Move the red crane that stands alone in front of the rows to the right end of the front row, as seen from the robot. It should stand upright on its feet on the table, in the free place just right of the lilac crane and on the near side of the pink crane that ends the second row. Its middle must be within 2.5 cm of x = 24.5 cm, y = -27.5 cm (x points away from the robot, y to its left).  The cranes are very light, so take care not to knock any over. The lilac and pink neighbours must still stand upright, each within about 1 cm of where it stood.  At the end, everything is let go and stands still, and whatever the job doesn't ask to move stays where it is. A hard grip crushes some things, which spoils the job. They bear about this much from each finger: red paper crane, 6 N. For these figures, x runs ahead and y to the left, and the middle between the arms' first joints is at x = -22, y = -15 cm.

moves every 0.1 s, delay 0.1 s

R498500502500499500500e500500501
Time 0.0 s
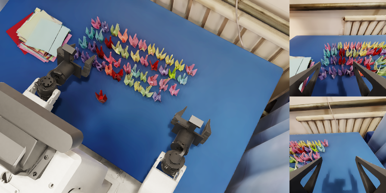C575 R548773309547535581586503449090e461764176 L443776371548537579585501448089e364763232

R493498508500496499500e501501503 L500505497
R483498516500491499500e502502505 L500505497
R473500524500487499500e503504508 L500504498
R466500530500483500500e505505511 L500502499
R459500532500480499500e506506513
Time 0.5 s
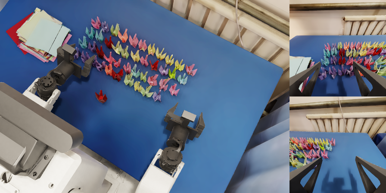C575 R539774315533536587593503463090e462764177 L443776371548537579585501448089e364763232

R453500532499477499500e507506515
R446502531498475499500e508507516
R442504528497474499500e508507517
R440505523496473499500e509507518
R439506517495472500500e509506518
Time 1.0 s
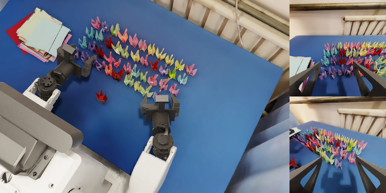C575 R510777329492541591600502507090e465767184 L443776371548537579585501448089e364763232

R442507511494473500500e509506518
R445508505493474499500e509506518
R449508500493475499500e509505517
R454507495492476499500e509505516
R461507492492479499500e508504515
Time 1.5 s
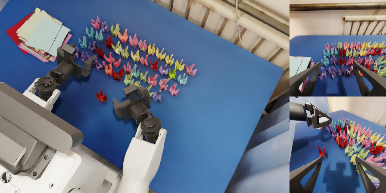C575 R479782330451551570584508553090e469770191 L443776371548537579585501448089e364763232

R468505492493482499500e507503514
R474505491494484499500e506503512
R481504492495487499500e505502510
R488502495496491499500e504502508
R494500498498495499500e503501505
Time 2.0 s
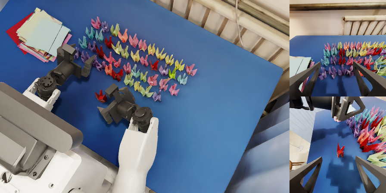C575 R464785324433559545565517574090e472771196 L443776371548537579585501448089e364763232

R499499501e501501503
R501499502
R501499502
R501499502
R501499502
R501499502
R501499502
hold
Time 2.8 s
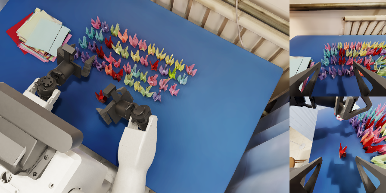C575 R463786324432560543563517576090e472771198 L443776371548537579585501448089e364763232

hold
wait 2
R497514503500500500489
R495527507500499500489
R492532509499499500468
R489526509500499500474
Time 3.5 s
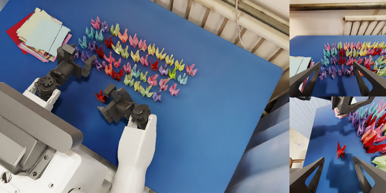C575 R462792326432560542563517576072e471771199 L443776371548537579585501448089e364763232

R490518509500499501486
R492514507e504501504
R495510506e508501502
R496508504
R497507503
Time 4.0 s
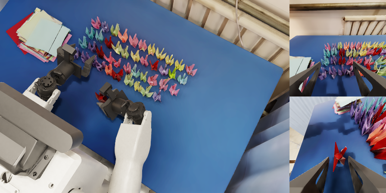C575 R458801330432560541562517577051e471772201 L443776371548537579585501448089e364763232

R496506503
R495505503
R494505504
R495505504e505501501
R496504503e507501500
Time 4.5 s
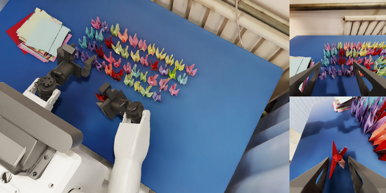C575 R456804331432560542562517577051e471772202 L443776371548537579585501448089e364763232

R499501501500500500475
R501501499500500500475
R501500499500500500487
hold
hold
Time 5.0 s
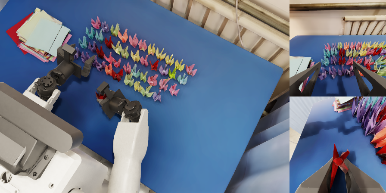C575 R455804332432560541561517577025e472772202 L443776371548537579585501448089e364763232

hold
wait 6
R500500500500500500495
R500500500500500500495
hold
hold
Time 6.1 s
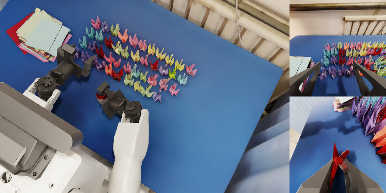C575 R455805331432560541561517577023e472772202 L443776371548537579585501448089e364763232

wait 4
R500496500
R500492500
R501485497
R502479495
R504475490
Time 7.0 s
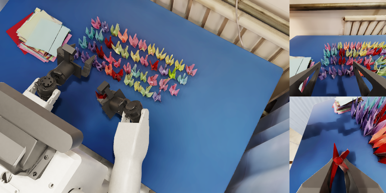C575 R456801331432560541562517577022e473772202 L443776371548537579585501448089e364763232

R506475486e510499488
R503486489e508499490
R501498494
R499503498
R498502498
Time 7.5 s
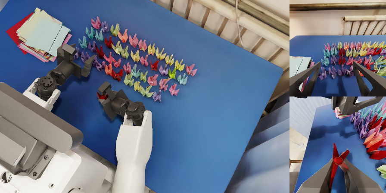C575 R458792328432560542562515577022e476772199 L443776371548537579585501448089e364763232

R498501498
R498501498
R499501499
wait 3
R513499492500504500500
R526498485500507500500
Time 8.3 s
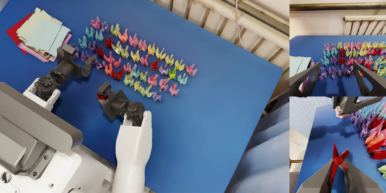C575 R458793327432560542562516576022e476771197 L443776371548537579585501448089e364763232

R523500484500506500500
R523501484499506499500
R526498483500507500500
R531497481500508501500
R523501486500505499500
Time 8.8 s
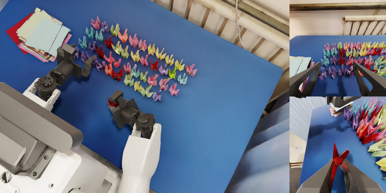C575 R470792320437560550571517569022e475770190 L443776371548537579585501448089e364763232

R520501487500505499500
R525498486501506500500
R534498483500508500500
R524501488500505499500
R522500491500504500500
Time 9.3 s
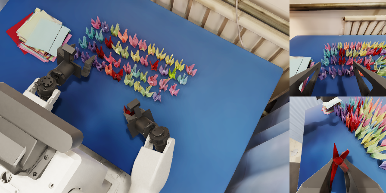C575 R485792313444561556578517560022e474768183 L443776371548537579585501448089e364763232

R528499492500506501500
R538500491500508500500
R525501494500505499500
R522502498500504500500
R528503501501505500500
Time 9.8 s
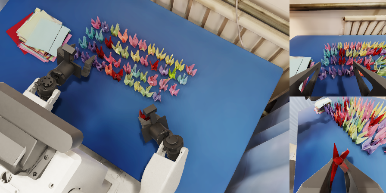C575 R498792310449561561584517552022e476768181 L443776371548537579585501448089e364763232

R539504503501507499500
R528503504500505499500
R522503511501504500500
R525506517501505500500
R531509520501506500500
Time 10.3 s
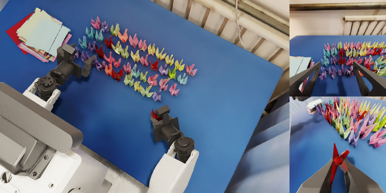C575 R511796312455561565588518544022e478769185 L443776371548537579585501448089e364763232

R525503515501504499500
R517504516
R513507517501501500500
R512510517
R510505515
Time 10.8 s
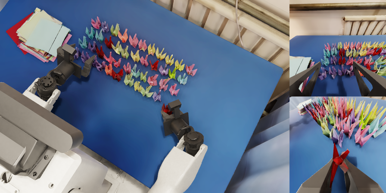C575 R520800318458561568590517540022e481771192 L443776371548537579585501448089e364763232

R508503513
R505501508
R503502507
R501503506
R502504507
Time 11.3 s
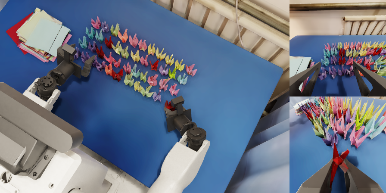C575 R523803322459561568590517540022e483771196 L443776371548537579585501448089e364763232

R502503508
R503504508
R502503507
R502501505
R501500503
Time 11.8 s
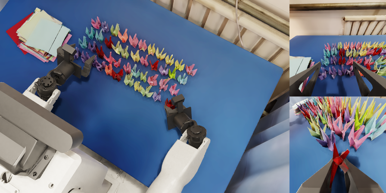C575 R523804324458560568590517540022e484772198 L443776371548537579585501448089e364763232

hold
hold
hold
hold
hold
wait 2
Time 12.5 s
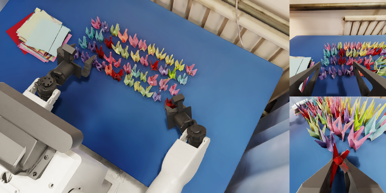C575 R523805325458560568590517540022e484772199 L443776371548537579585501448089e364763232

hold
R500500500500501500527
R500500500500501500527
R499500499499500500516
hold
hold
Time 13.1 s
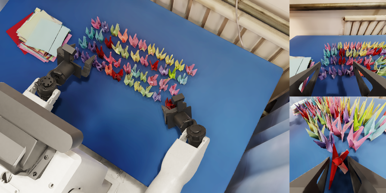C575 R523805325459560569590517539048e484772199 L443776371548537579585501448089e364763232

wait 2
R502497497
R504494494
R508484488
R511476481
R515465476500501500509
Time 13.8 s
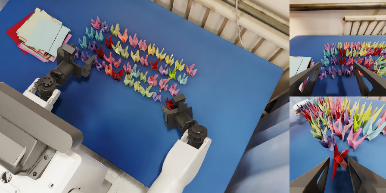C575 R525799322459561568590517540048e486771196 L443776371548537579585501448089e364763232

R516458474500500500509
R511452481501500499505
R508452488
R502470495
R500488499
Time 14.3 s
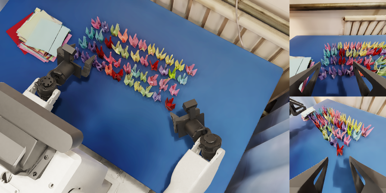C575 R531779313460561568591516539056e491770190 L443776371548537579585501448089e364763232

hold
hold
hold
hold
hold
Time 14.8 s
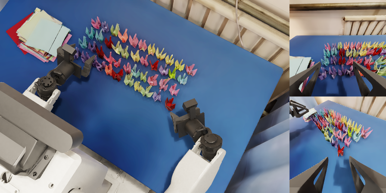C575 R531779313460561568591516539056e491770190 L443776371548537579585501448089e364763232

hold
hold
hold
hold
hold
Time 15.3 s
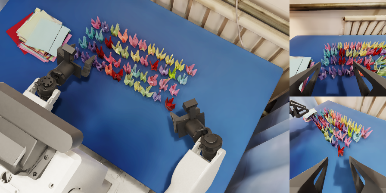C575 R531779313460561568591516539056e491770190 L443776371548537579585501448089e364763232

hold
hold
hold
hold
hold
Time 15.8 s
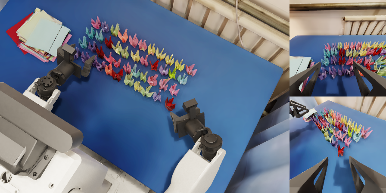C575 R531779313460561568591516539056e491770190 L443776371548537579585501448089e364763232

done
